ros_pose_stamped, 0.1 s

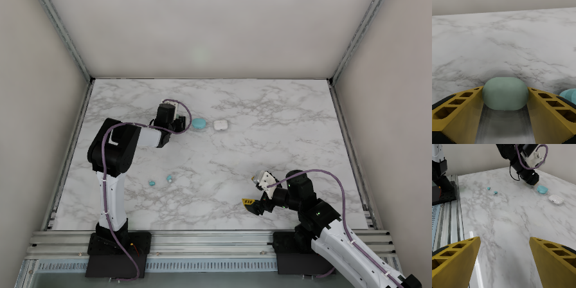R 150 -122 114, 40 79 -47, 89 -45 0, 79. L 505 166 17, 77 -7 -63, -10 -100 0, 60. Camera -164 1 956, 50 -1 -86, -1 -100 1
right_pose: {position: {x: 0.1502, y: -0.1225, z: 0.1138}, orientation: {x: -0.730, y: -0.451, z: -0.438, w: 0.269}}
right_gripper: {position: 0.0785}
left_pose: {position: {x: 0.5052, y: 0.1656, z: 0.0167}, orientation: {x: 0.901, y: -0.045, z: 0.431, w: 0.019}}
left_gripper: {position: 0.0597}

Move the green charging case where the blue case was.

right_pose: {position: {x: 0.1501, y: -0.1224, z: 0.1136}, orientation: {x: -0.730, y: -0.451, z: -0.437, w: 0.269}}
right_gripper: {position: 0.0787}
left_pose: {position: {x: 0.5030, y: 0.1662, z: 0.0385}, orientation: {x: 0.901, y: -0.045, z: 0.431, w: 0.019}}
left_gripper: {position: 0.0564}
